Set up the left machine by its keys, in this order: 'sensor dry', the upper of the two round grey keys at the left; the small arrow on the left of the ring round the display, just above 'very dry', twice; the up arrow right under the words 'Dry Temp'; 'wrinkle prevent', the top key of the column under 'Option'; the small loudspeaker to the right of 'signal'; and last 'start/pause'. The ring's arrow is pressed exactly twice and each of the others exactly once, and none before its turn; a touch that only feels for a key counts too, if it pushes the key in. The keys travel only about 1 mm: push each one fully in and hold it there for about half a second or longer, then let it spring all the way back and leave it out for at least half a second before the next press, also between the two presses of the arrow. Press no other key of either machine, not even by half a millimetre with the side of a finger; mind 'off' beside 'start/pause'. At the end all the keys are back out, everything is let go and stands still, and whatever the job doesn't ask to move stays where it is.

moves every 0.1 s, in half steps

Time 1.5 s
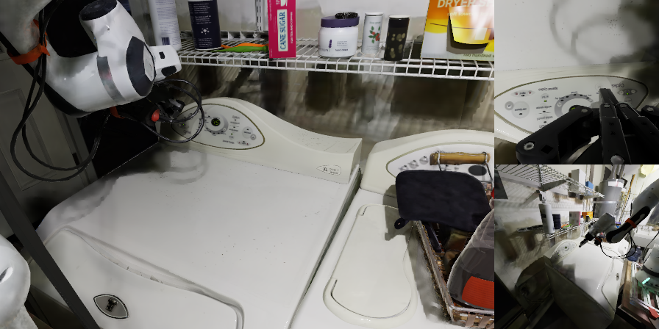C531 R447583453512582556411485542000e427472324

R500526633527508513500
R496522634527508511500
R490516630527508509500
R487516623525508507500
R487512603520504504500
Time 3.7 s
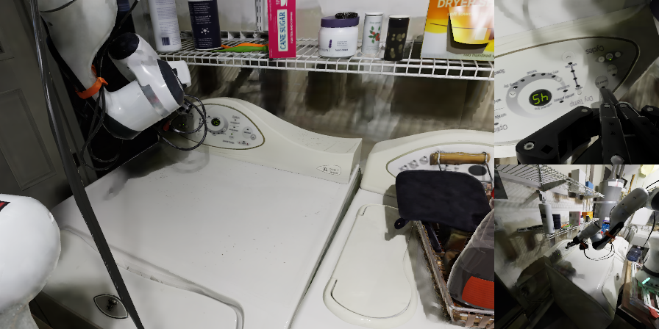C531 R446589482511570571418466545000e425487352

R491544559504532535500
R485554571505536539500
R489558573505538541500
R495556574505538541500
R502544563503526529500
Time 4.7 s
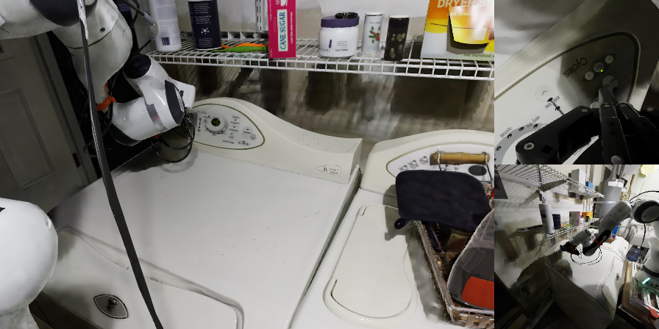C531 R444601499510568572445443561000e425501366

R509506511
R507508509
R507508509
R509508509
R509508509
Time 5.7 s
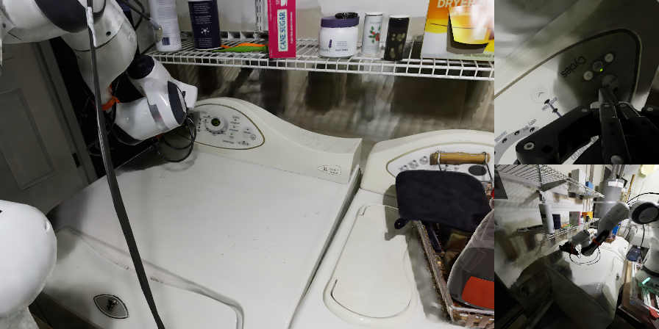C531 R445602501510568572446442561000e427502367

R513510512
R513510512
R513510512
R513510512
R513510512
R513510512
R513510512
R513510512
R513510512
R513510512
R513510512
R503500492
R493488475
R517492446495498493500
R542496417493498489500
R572506402492498483500
R589514398492496481500
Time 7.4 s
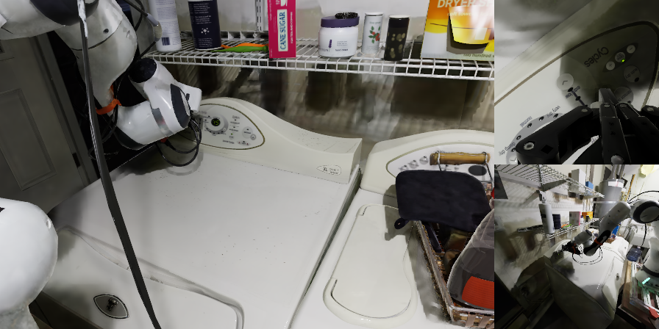C531 R452604495513568572444445562000e426500366

R567514430492494485500
R539512460493494491500
R514504484495492495500
R505502495497492496500
R502502498496492498500
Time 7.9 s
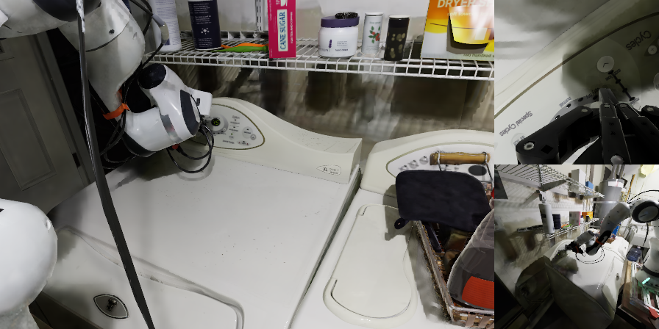C531 R459606490516569571442449563000e428500365

R504502500496494498500
R506504503496494498500
R507506505497494496500
R507508507497494496500
R507508507497494496500
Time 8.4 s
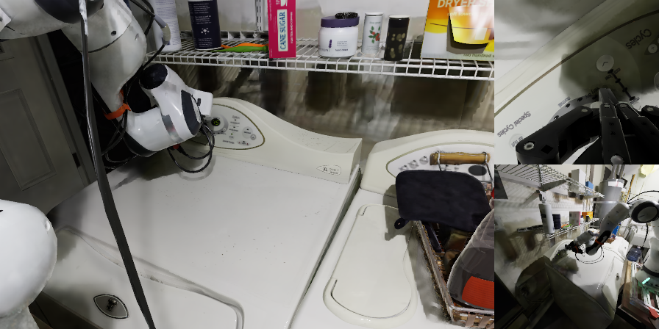C531 R459606491516569571442448563000e428500365

R509510509497494496500
R509510509497494496500
R509508507496494498500
R509508507496494498500
R509508507497494496500
R509508507497494496500
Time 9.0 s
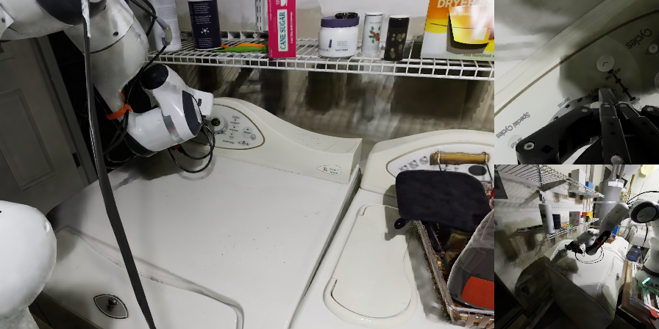C531 R460606491516569571442448563000e429501365

R509508507495494495500
R509508507497494496500
R509508507497494496500
R509508507497494496500
R509508507497494496500
R509508507497494496500
R509508507497494496500
R509508507497494496500
R509508507497494496500
R501500492497494496500
R491490475497494496500
R488486468497494496500
R485484462495494495500
R486486464495494495500
R491488471494496497500
R500492480496496498500
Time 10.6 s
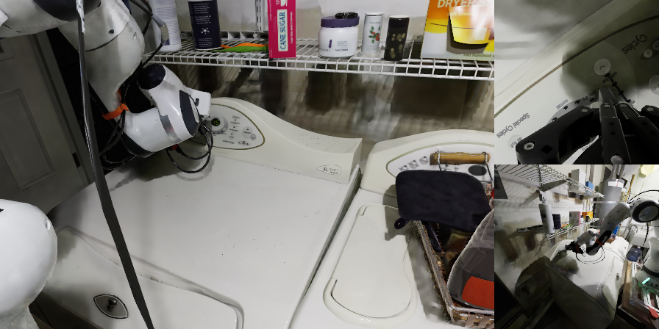C531 R458606490515569571441449562000e428500365

R506498487496496498500
R507500491496496498500
R511504495496496498500
R510504497496496498500
R510506501496496498500
R507506505496496498500
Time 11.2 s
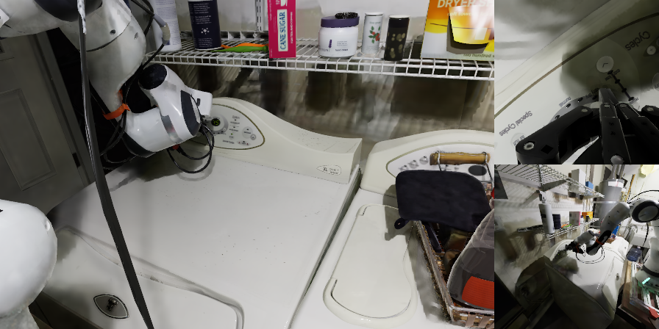C531 R459606490516569571442448563000e428500365

R507508507497496496500
R507510507497494496500
R509510507495496495500
R511510509494496497500
R511510509494496497500
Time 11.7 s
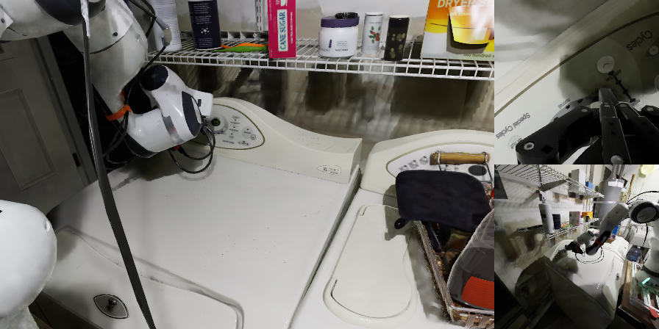C531 R459607491516568571441448562000e429501366

R511508507494496497500
R511508507495496495500
R511508507495496495500
R511508507495496495500
R511508507495496495500
R511508507495496495500
R511508507495496495500
R511508507495496495500
R511508507495496495500
R511508507495496495500
R511508507495496495500
R511508507495496495500
R511508507495496495500
R501498492495496495500
R491488475495496495500
R473458493496496500500
R454428511498498504500
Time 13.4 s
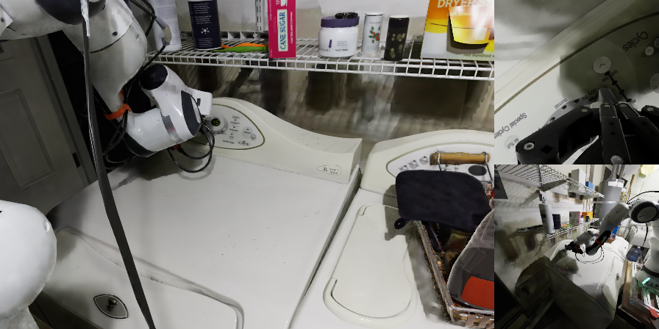C531 R458605492515568572441448562000e429500365

R466438518
R482460518494500503500
R501486510492500501500
R511502505492500501500
R516508502494500499500
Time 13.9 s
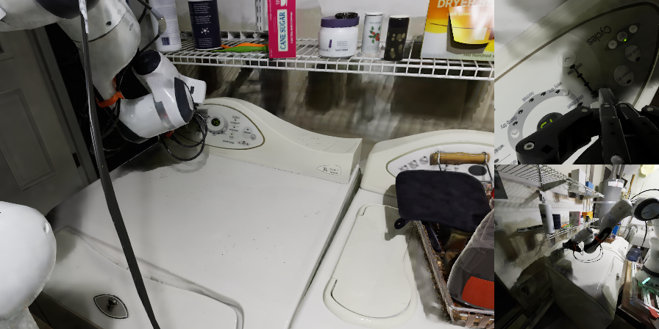C531 R454599495514568572442446562000e429498363

R514508504
R509510505
R509510507494498499500
R509510507
R511508509
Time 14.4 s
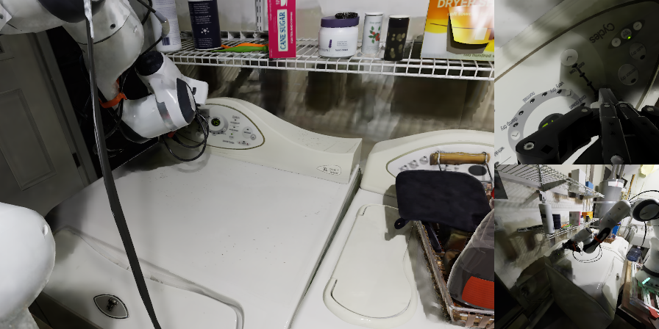C531 R455600496514568572443446562000e430499364

R511508509494498497500
R511508509494496497500
R509508507496496498500
R509508507496496498500
R509508507495496495500
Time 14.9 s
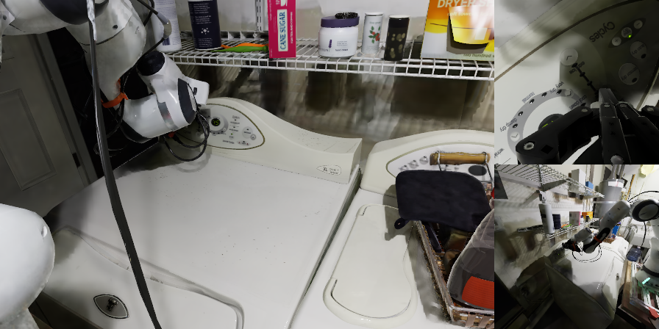C531 R455600497513568572444446562000e430499364

R509508507495496495500
R509508507495496495500
R509508507495496495500
R509508507495496495500
R509508507495496495500
R509508507495496495500
R509508507495496495500
R509508507495496495500
R509508507495496495500
R509508507495496495500
R501498492495496495500
R491488475495496495500
R525484445492492487500
R559482417491490477500
R597484399488488470500
R614486391486486466500
R618492396486484466500
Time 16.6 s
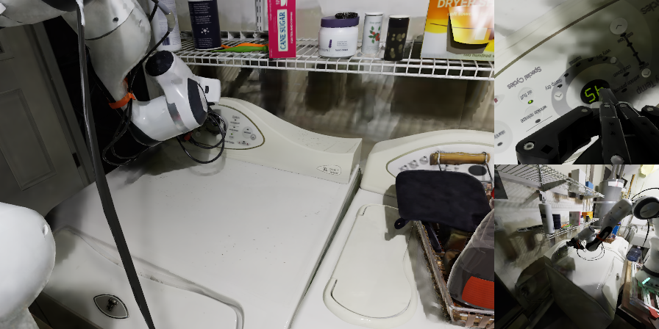C531 R470599487521569569435457562000e431496361

R617494401486482466500
R581500431489484476500
R547504463492488485500
R514504486495490493500
R498504498495490495500
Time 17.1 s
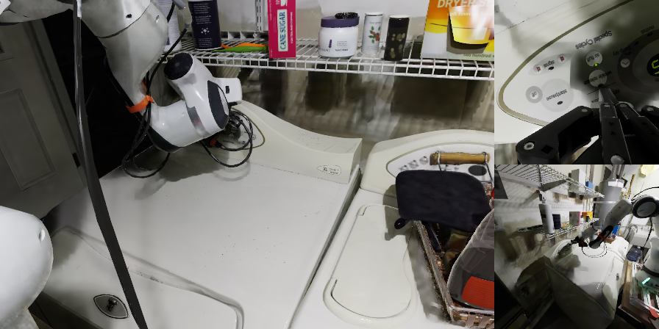C531 R485600479526569568429467562000e435495359

R496506501497490496500
R501506504497492496500
R507506505497492496500
R507506505497494496500
R509508507496494498500
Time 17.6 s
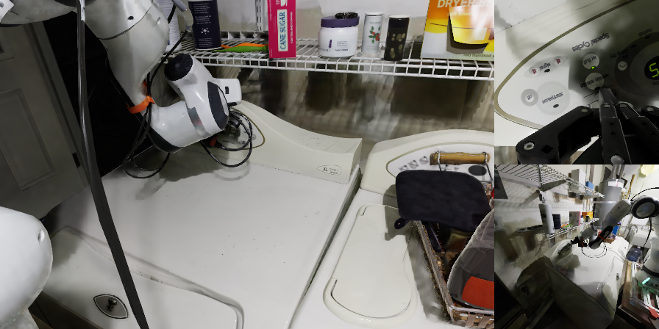C531 R484601481525569568428467561000e436496360

R509508507496494498500
R509508507496494498500
R511510509495494495500
R511510507495494495500
R511510507495494495500
R511510507495494495500
R511510507495494495500
R511510507495494495500
R511510507495494495500
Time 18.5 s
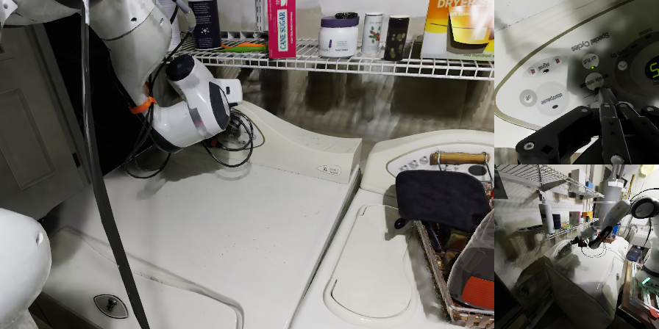C531 R484601481525569568427466560000e437496360

R511510507495494495500
R511510507495494495500
R511510507495494495500
R511510507495494495500
R511510507495496495500
R511510507495496495500
R511510507495496495500
R501498490495496495500
R491488473495496495500
R507508440491492489500
R522530406490488481500
R542554388487486476500
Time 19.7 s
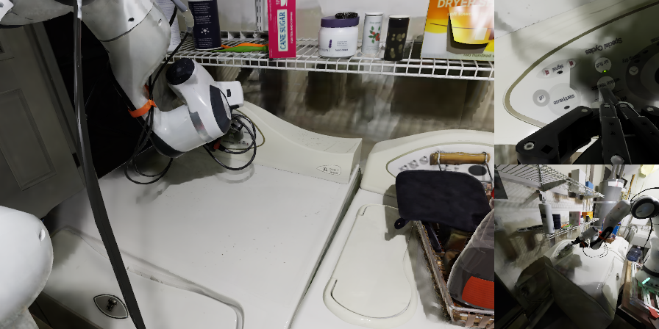C531 R485602478526569568425470559000e436496360

R554572386487484474500
R543562427488488480500
R528546467494492487500
R512526497495494493500
R505512511497494496500e516510504
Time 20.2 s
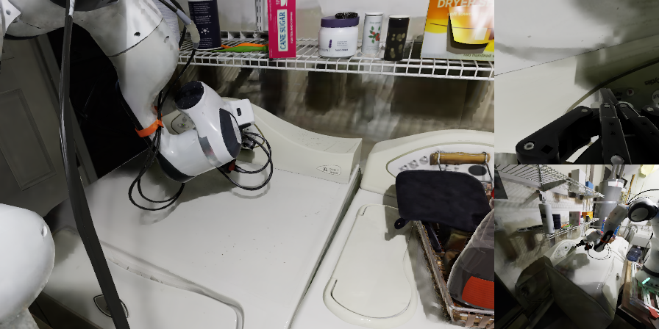C531 R493612466529570566420480557000e436499363

R504506515499494496500
R507506511
R509510507
R511510505
R511510507
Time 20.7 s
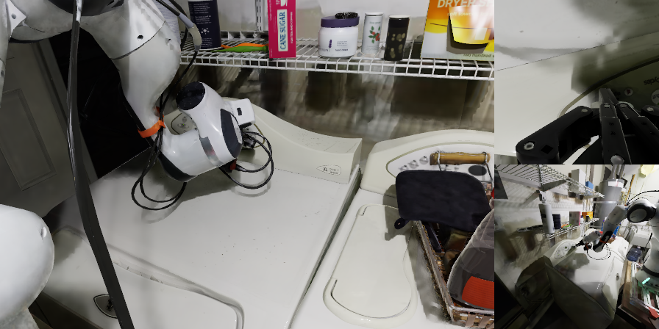C531 R493613468529569566419480556000e436500364

R511510507
R509510507
R511512509
R511510507
R511510507
R511510507
R511510507
R511510507
R511510507
R509510507
R511510507
R511510507
R511510507
R511510507
R511510507
R511510507
R501500490
R491490473
R484464484496498500500
R477438493498500502500
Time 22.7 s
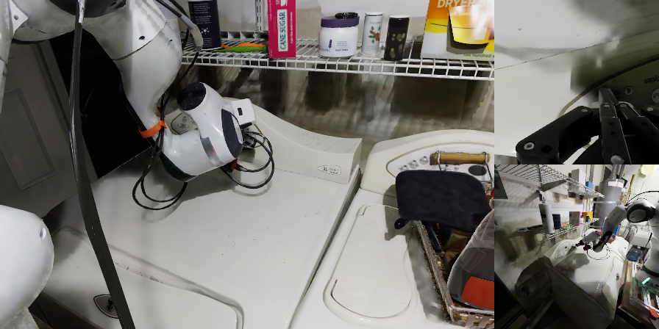C531 R493611469529568567419480555000e437500364

R482446502
R490468503496500503500
R494492497494500503500
R500506498492500503500
R506508499494500501500
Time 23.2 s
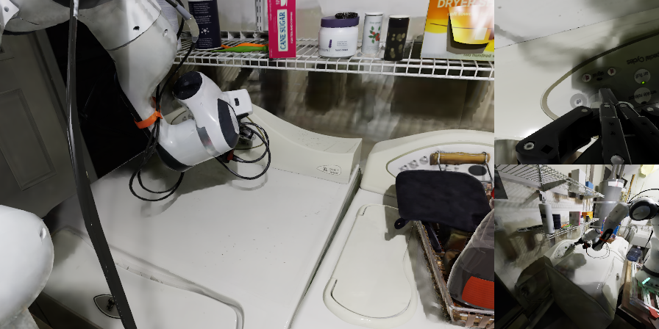C531 R492607471529568568420479555000e436497361

R508506501494500501500
R510506503
R508510503494500501500
R509510505
R509512505
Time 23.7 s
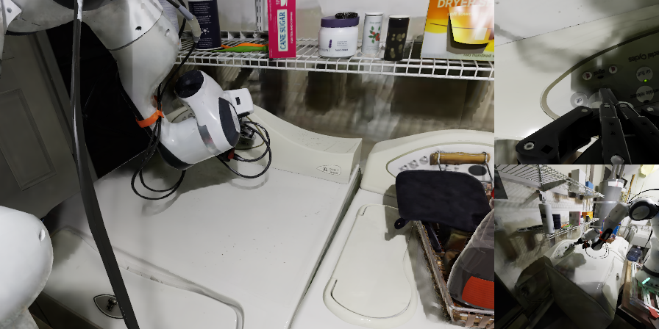C531 R493607472529568567420479556000e437498362

R509514507
R509514507
R509514507
R509514507
R509514507
R509514507
R509514507
R509514507
R509514507
R509514507
R509514507
R509514507
R509514507
R509514507
R509514507
R501504490
R493496475
R478476449
R463458421
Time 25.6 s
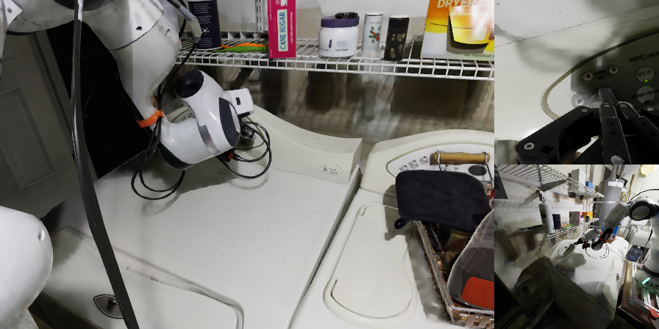C531 R492606471529568567420479556000e436497360

R448434397496498500540
R438420382496498501540
R438420384494498501540
R441424388494498501540
R451442405494496501540
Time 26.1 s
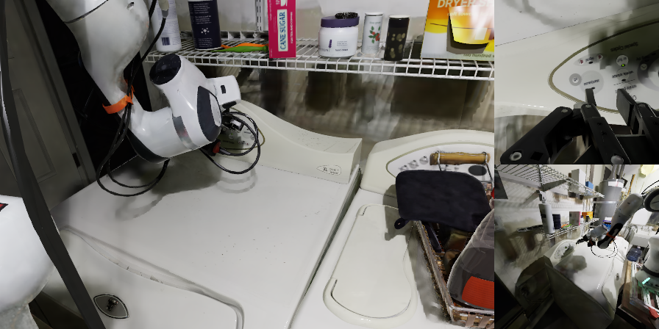C531 R486593459530567568420478556033e430485350

R459462420492496501540
R471482438490496501540
R480494453490498501540
R484500464490498501532
R488504470492496501523
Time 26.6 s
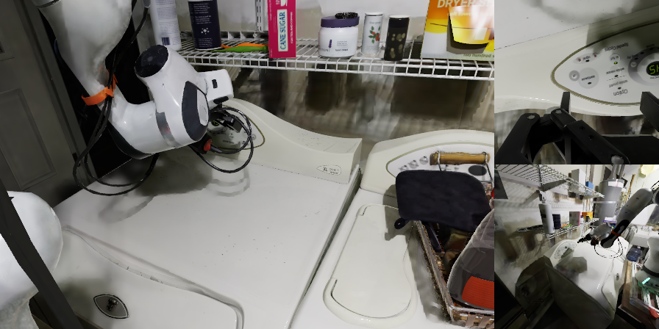C531 R482589453530567568421478557078e428480342

R489504474492496501514
R491502475492496501505
R491500479494496499500
R492496485
R493498491
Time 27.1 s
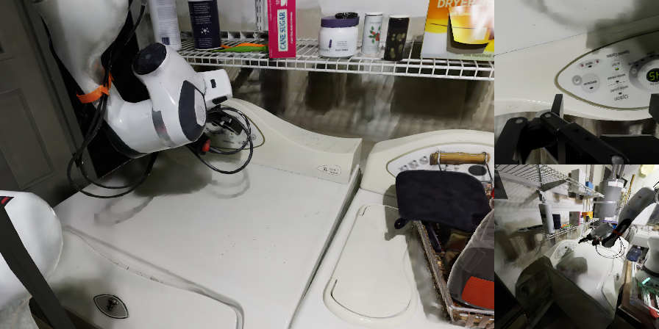C531 R482590450529569566420480556087e428479340

R496500498
hold
R504502502
R506502503
R506502503
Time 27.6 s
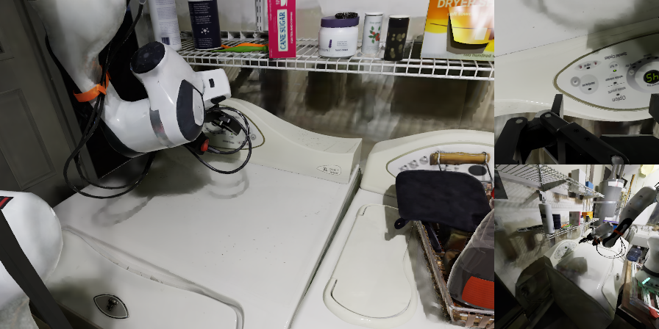C531 R481589449528570566419480556087e428478338

R506502503
R503502504
R503502504
R501502504
R501502504
R501502504
R501502504
R501502504
R501502504
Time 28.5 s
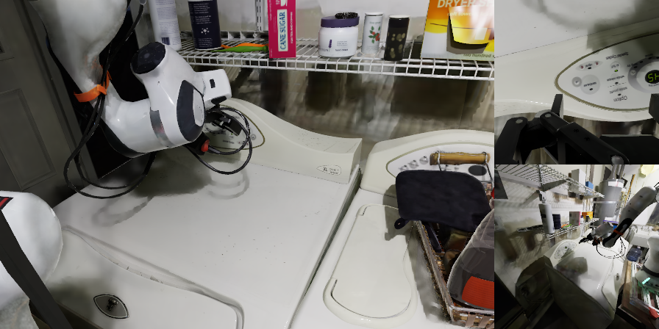C531 R481590449529570566420480556087e428478339

R501500504
R501498506
R501498504
R500498504
hold
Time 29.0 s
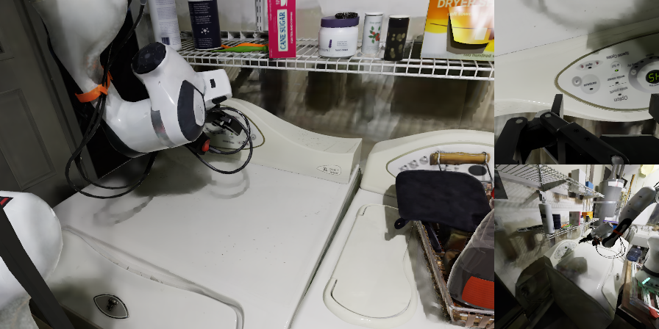C531 R481590450529570566419480556087e428478339

hold
hold
hold
hold
hold
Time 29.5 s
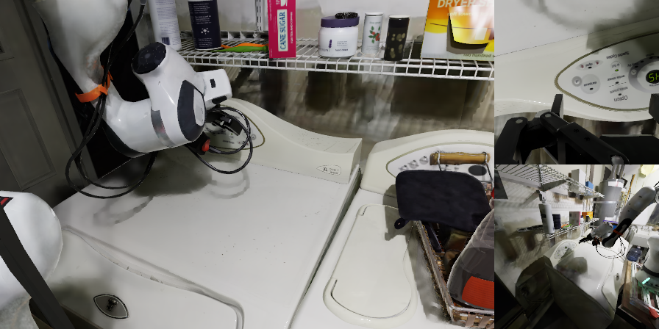C531 R481590450529570566419480556087e428478339

done
